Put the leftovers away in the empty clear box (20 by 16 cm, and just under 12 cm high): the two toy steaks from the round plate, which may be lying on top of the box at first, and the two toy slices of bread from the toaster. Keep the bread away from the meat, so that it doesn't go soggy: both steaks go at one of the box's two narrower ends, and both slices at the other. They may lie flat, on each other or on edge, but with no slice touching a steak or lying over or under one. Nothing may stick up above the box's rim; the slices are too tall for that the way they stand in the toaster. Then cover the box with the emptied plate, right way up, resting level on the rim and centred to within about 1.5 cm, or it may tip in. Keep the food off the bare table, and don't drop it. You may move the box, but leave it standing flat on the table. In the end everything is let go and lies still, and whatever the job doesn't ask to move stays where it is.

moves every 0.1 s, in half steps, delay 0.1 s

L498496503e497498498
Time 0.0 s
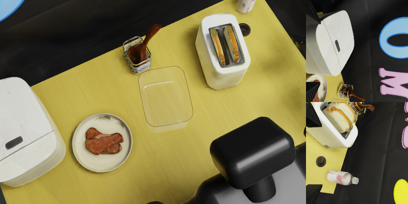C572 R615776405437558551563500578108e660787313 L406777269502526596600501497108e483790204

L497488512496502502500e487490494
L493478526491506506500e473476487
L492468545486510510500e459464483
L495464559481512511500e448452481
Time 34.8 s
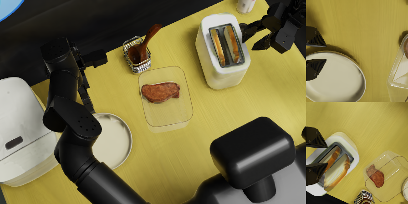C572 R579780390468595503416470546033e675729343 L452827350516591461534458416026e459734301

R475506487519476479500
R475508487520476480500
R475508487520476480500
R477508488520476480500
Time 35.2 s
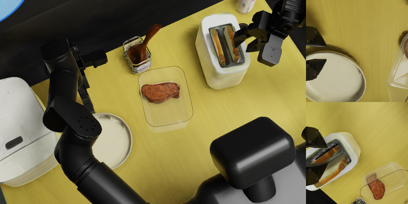C572 R574780388479597511407476529033e670717348 L452827350516591461534458416026e459734301

R477506488523476479500
R475506487525478480500
R474506485522478481500
R483504489512486489500
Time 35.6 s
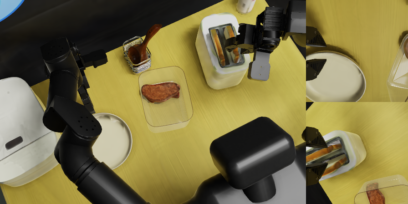C572 R569782386491596527401489509033e660704352 L452827350516591461534458416026e459734301

R487504491514488490500
R484506492518486488500
R484506487516484486500
R485506490515486488500
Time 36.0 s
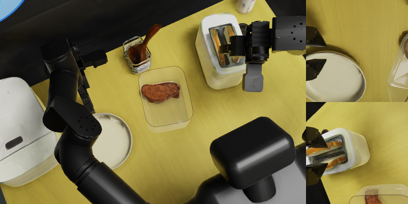C572 R566783384497593537400497498033e653697354 L452827350516591461534458416026e459734301

R487506491515488488500
R487508491512488489500
R488506492511488490500e469488511
R491506492510490492500
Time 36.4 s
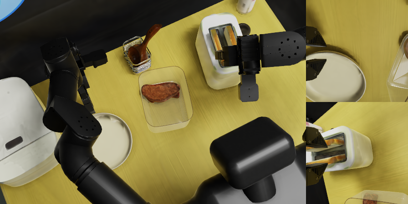C572 R563784383500589546401506490033e645692356 L452827350516591461534458416026e459734301

R492508490510492492500
R493506493510492492500
R494506494509492494500
R496504495509494494500
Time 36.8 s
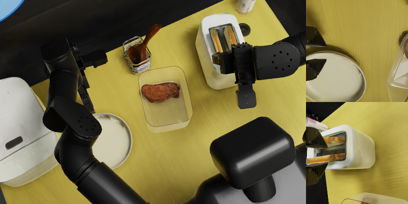C572 R562784382502586552402511485033e640690357 L452827350516591461534458416026e459734301

R497506493507494493500
R497506493503496495500
R498506496505496496500
R498504496508496495500
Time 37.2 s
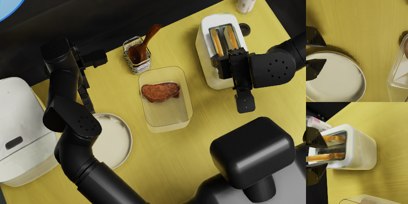C572 R561785382503583556403515482033e635688358 L452827350516591461534458416026e459734301

R499508494506496494500
R499508494506494494500
R500508496506494494500
R500508496506496494500
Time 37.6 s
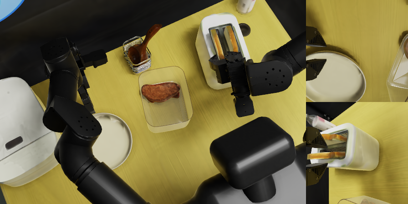C572 R559786381503579561404519480033e630687359 L452827350516591461534458416026e459734301

R499508494506496494500
R499508494506494494500
R500506496503496495500
R504504498
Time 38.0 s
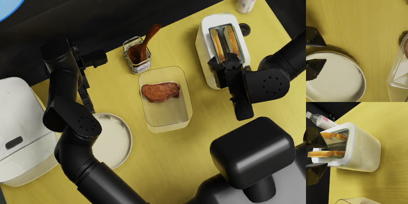C572 R559787380503576564405523477033e626686359 L452827350516591461534458416026e459734301

hold
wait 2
R502510508502498501500
R504518517504496505500
R507524519
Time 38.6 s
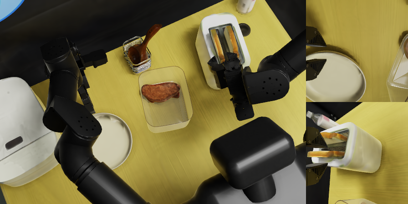C572 R559788382502575566406523476033e625686359 L452827350516591461534458416026e459734301

R508524517502498501500
R503522521503498502500
R504524519502498504500
R502524518
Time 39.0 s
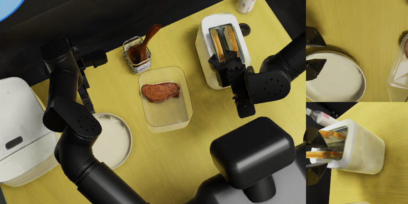C572 R560792386499574567406522475033e625688360 L452827350516591461534458416026e459734301

R502524518
R500520519
R499516516
R499508509500500500494
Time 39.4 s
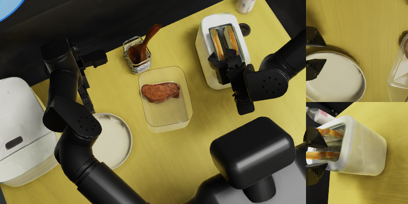C572 R560796389498574567406521475033e625690362 L452827350516591461534458416026e459734301

R501504503500500500494
R500502500498500499488
R500502500498500499488
R500502500500500500488
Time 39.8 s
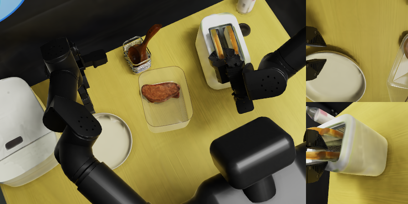C572 R560797390499574567406521475024e624690362 L452827350516591461534458416026e459734301

R500502500500500500489
R501502498500500500490
R501500498500500500492
R498500499500500500494
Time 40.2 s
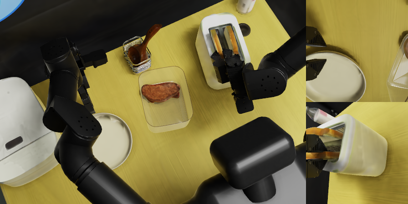C572 R560797390499574567406521475010e624690362 L452827350516591461534458416026e459734301

R500500500500500500495
R500500500500500500495
R500500500500500500495
R500500500500500500495
R496488500500500500504
R494476498
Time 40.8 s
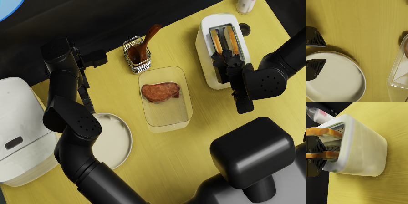C572 R560797390499574567406521475008e625690362 L452827350516591461534458416026e459734301

R491466499e519494493
R491466499e519494493
R491468499
R492466502
